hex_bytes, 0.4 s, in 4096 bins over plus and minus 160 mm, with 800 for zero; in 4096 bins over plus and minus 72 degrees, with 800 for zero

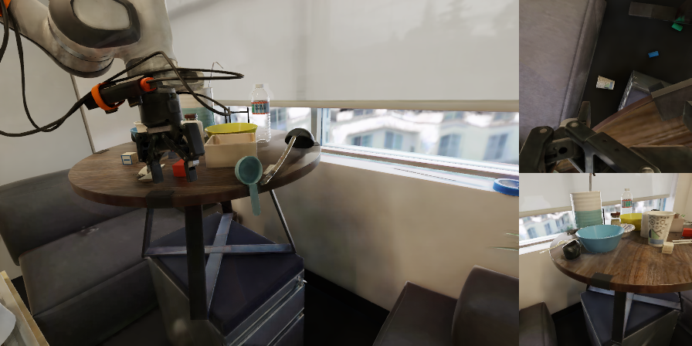R -172 175 454, 9 98 -19, -88 17 44, 88. Camera 206, -2 34 94, 100 5 0

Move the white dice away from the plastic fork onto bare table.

7719BB7067D174790E5C8
